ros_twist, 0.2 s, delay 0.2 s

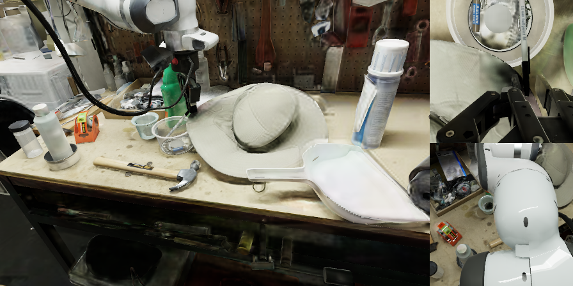R 630 -333 95, 0 0 -100, 78 63 0, 25. Camera -18 -617 437, 78 27 -56, 27 -96 -8

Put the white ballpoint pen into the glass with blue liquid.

twist: {linear: {x: -0.003, y: 0.001, z: 0.001}, angular: {x: 0.00, y: 0.00, z: 0.00}}
gripper: {position: 0.025}
